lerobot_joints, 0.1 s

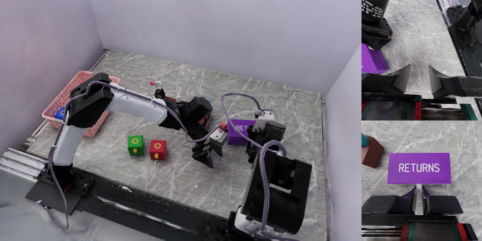R joints -4 80 26 19 -16 -11, 341 -289 48, 80 22 -56, 26 -96 0, 14. L joints -55 124 84 -5 43 33, 219 -181 63, -25 -82 -51, -96 29 1, 56. Camera -211 -204 799, 59 21 -78, 33 -95 -1
{"right_j1.pos": -4.0, "right_j2.pos": 80.4, "right_j3.pos": 25.5, "right_j4.pos": 18.6, "right_j5.pos": -15.8, "right_j6.pos": -11.2, "right_grip.pos": 16, "left_j1.pos": -54.7, "left_j2.pos": 123.7, "left_j3.pos": 84.2, "left_j4.pos": -5.5, "left_j5.pos": 42.7, "left_j6.pos": 32.7, "left_grip.pos": 63}

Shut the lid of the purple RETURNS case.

{"right_j1.pos": -4.1, "right_j2.pos": 81.0, "right_j3.pos": 25.9, "right_j4.pos": 18.0, "right_j5.pos": -15.3, "right_j6.pos": -11.2, "right_grip.pos": 40, "left_j1.pos": -54.7, "left_j2.pos": 123.7, "left_j3.pos": 84.2, "left_j4.pos": -5.5, "left_j5.pos": 42.7, "left_j6.pos": 32.7, "left_grip.pos": 63}
